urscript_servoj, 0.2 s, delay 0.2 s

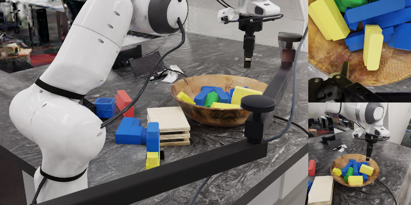R joints -12 36 3 -62 -1 99 59, 724 -130 184, 0 1 -100, 94 35 1, 88. Camera -504 -577 558, 77 51 -37, 55 -83 -1
servoj([-0.2126, 0.6240, 0.0484, -1.0801, -0.0185, 1.7252, 1.0227])
rq_move(0)

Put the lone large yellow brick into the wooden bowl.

servoj([-0.2062, 0.6657, 0.0421, -1.0216, -0.0242, 1.6975, 1.0251])
